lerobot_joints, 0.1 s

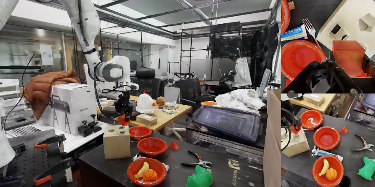R joints 16 30 -3 -126 4 158 -3, 532 124 212, -1 1 -100, -20 98 1, 46. Camera 153 -585 525, 56 80 -21, 82 -58 -2
{"j1.pos": 15.8, "j2.pos": 30.2, "j3.pos": -2.9, "j4.pos": -126.4, "j5.pos": 4.3, "j6.pos": 157.6, "j7.pos": -3.1, "grip.pos": 52}

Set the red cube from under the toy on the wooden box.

{"j1.pos": 18.8, "j2.pos": 26.4, "j3.pos": -3.1, "j4.pos": -134.2, "j5.pos": 2.4, "j6.pos": 162.1, "j7.pos": -2.3, "grip.pos": 7}
